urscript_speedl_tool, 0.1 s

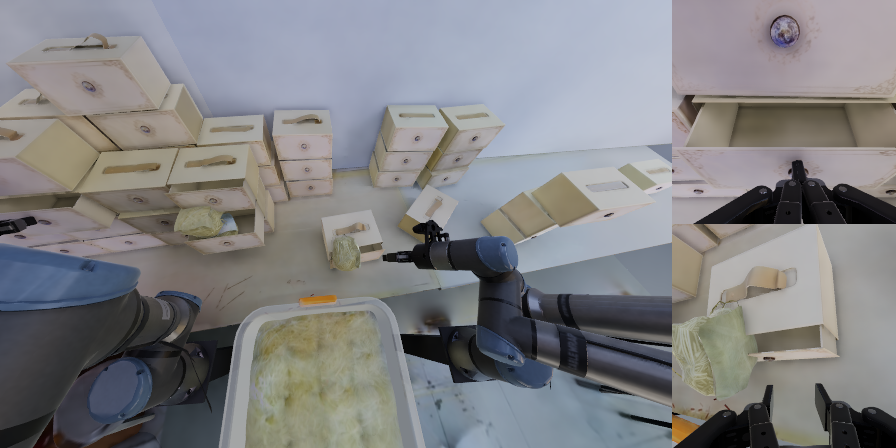R 213 617 221, -49 83 25, 87 46 19, 42. L -793 459 251, -12 68 72, 99 0 17, 0. Camera 785, 4 87 49, 100 -4 0

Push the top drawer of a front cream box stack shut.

speedl(in_tool([0.000, 0.000, 0.000, 0.00, 0.00, 0.00]), a=5) # right
rq_move(132) # right
speedl(in_tool([0.040, -0.001, 0.043, 0.00, 0.00, 0.00]), a=5) # left
rq_move(255) # left
